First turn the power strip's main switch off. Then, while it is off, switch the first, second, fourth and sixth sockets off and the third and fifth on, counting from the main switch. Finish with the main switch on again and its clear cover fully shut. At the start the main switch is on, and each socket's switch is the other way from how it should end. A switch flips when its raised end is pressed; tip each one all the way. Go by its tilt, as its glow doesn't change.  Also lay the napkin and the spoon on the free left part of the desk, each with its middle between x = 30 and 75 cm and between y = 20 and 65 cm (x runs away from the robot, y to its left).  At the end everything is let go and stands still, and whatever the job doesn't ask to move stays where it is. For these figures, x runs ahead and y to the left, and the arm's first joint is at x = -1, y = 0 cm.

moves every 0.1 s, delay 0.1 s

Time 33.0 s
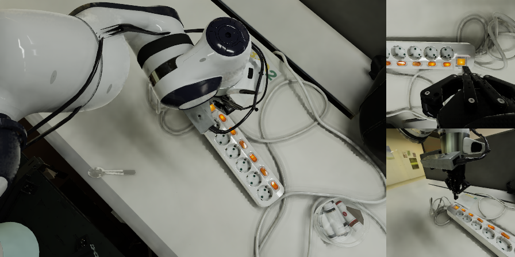C575 R506735329497600503441496580000e431596279

R501502501
R501502501
R501502501
R501502501
R501502501
R489502492
R477502483
R478501483
R473500481
R471499480
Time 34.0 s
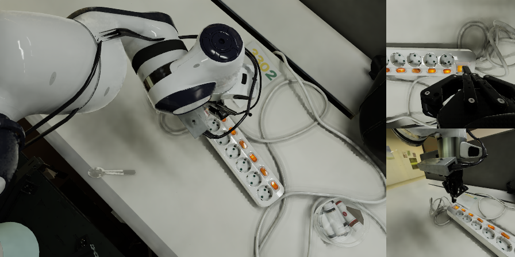C575 R503738326496600502441496580000e430595279

R475503483
R479508487
R488512494
R495515501
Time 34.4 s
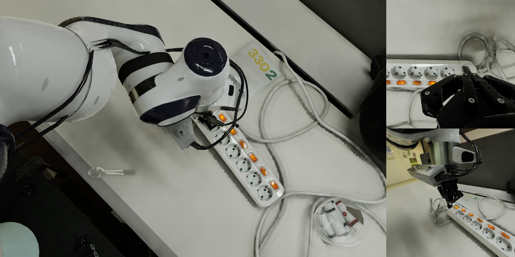C575 R497741322496600502441496581000e428594278

R505512509
R512510515
R520506520
R525503523
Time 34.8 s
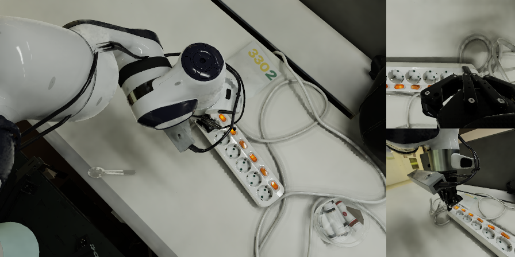C575 R497744322497600502441497580000e430595279

R522502521
R518504518
R515506515
R513507512
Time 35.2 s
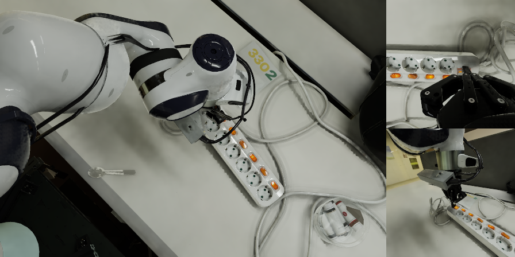C575 R503744327498600503440497580000e432598281

R512507510
R509508509
R507509507
R506510507
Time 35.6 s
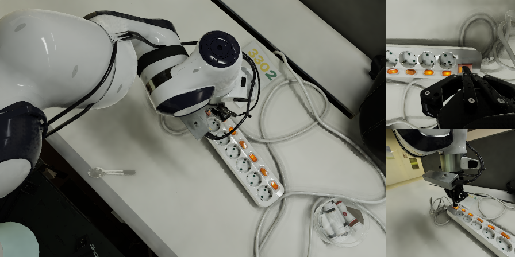C575 R505746329498600502440497580000e434601283

R505509506
R504507506
R503504506
R503502506
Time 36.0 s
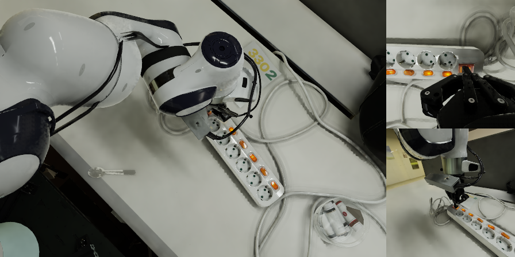C575 R506748329498600502440497580000e435602284

R502501505
R502501505
R502501504
R501501503
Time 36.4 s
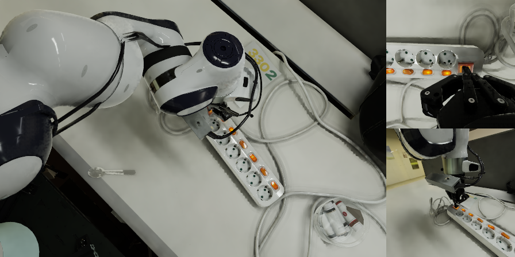C575 R506748330498600503440496580000e436603284

R500501502
R500501501
hold
hold
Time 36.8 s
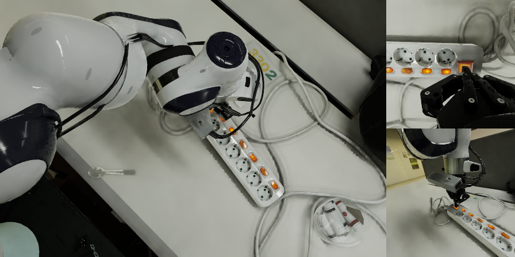C575 R507748330497600504441495580000e436603284

hold
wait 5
R505487505500500500540
R510473510500500500540
R516474524499500499540
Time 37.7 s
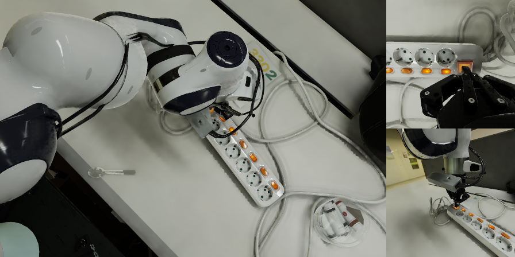C575 R507748331497600504441495581008e436603284

R520479534498500498538
R521486540498499497526
R517495530497499497513
R519501530497499497500
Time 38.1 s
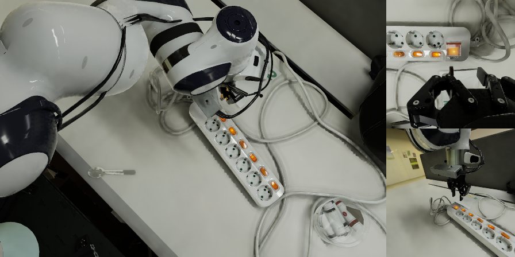C575 R511742341497600504442494581053e436605286

R522504531496499497500
R525503536496498497500
R522500528496498497500
R523503530497498497500
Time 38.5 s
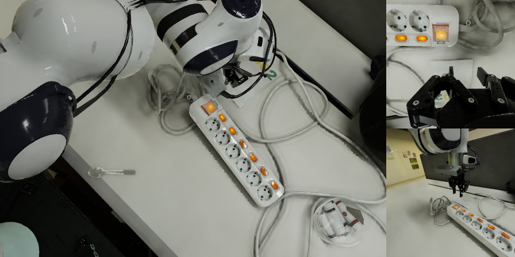C575 R514744352497600503441496581053e438611291

R523505530497499497500
R523506530497499497500
R522506527497499497500
R519510520497499497500
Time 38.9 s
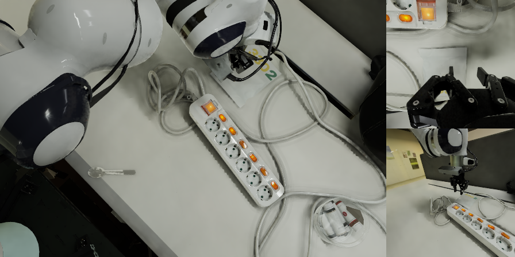C575 R517746361497600502441496581053e440619295

R516511512497499497500
R514511506497499497500
R512509503497499497500
R511505502498499497500
